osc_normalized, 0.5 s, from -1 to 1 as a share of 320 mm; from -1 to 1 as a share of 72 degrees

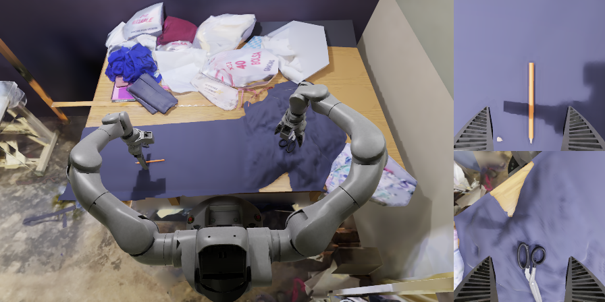R 539 -316 208, 8 -6 -99, 56 83 0, 118. L 544 399 49, 1 -8 -100, -100 -10 0, 119. Camera -133 -15 1285, 49 -1 -87, -2 -100 -1

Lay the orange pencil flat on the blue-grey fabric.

[0.001, 0.000, 0.003, 0.000, -0.002, 0.001, -1.00, 0.000, 0.000, 0.000, 0.000, 0.000, 0.000, -0.31]
